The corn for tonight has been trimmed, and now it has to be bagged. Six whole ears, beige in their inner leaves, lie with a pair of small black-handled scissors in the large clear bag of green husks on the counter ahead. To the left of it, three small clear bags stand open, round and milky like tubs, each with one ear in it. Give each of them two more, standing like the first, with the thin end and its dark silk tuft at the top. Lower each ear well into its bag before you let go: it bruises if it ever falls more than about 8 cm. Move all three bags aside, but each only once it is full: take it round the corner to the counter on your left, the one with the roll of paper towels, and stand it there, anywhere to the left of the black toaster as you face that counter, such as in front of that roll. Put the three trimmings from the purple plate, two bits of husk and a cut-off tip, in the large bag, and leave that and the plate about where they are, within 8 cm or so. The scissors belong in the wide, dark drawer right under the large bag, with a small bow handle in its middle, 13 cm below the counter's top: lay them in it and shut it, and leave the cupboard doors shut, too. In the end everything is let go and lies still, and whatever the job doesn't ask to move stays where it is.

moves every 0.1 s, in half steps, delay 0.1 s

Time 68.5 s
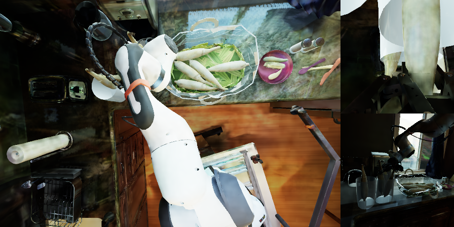C595 R424668279421557478524497403036e514582190

R488538515e496524518
R490538514e496524518
R490532514
R495528515
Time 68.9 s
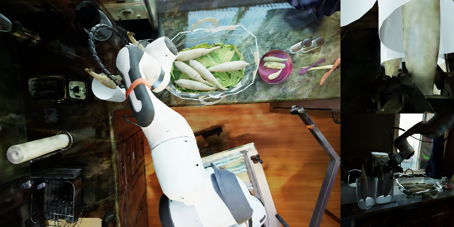C595 R423670279420556479524497403036e514583191

R494524513
R492522513
R492520513
R492520513
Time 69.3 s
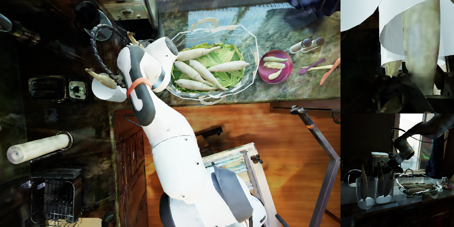C595 R423671279420556479524497403036e514583191

R493520511
R496516508
R498510505
R499504504
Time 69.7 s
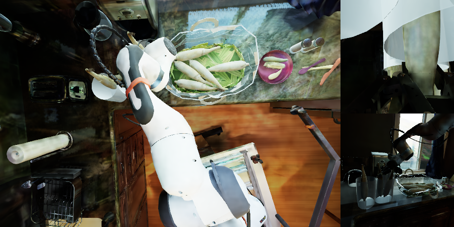C595 R422673281421557479524498403036e513585192

hold
hold
hold
hold
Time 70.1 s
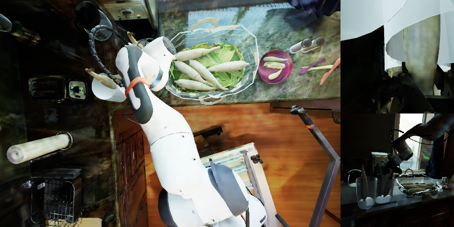C595 R422674281421558479524499403036e513586193

hold
hold
R502500499499500498517
R501500497499500498517
R501500497499500498517
